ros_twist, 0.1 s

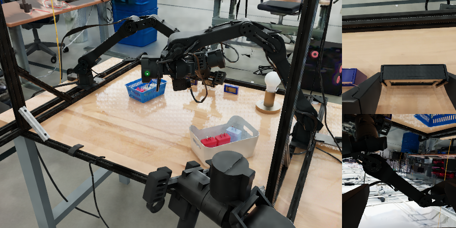R -60 -18 242, 84 48 -27, -52 84 -13, 80. L 268 -9 36, 70 0 -71, -2 -100 -2, 61. Camera -984 -504 647, 76 41 -50, 48 -88 0

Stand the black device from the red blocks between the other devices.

right_twist: {linear: {x: 0.000, y: 0.000, z: 0.000}, angular: {x: 0.00, y: 0.00, z: 0.00}}
right_gripper: {position: 0.079}
left_twist: {linear: {x: 0.000, y: 0.000, z: -0.027}, angular: {x: 0.00, y: 0.00, z: 0.00}}
left_gripper: {position: 0.047}
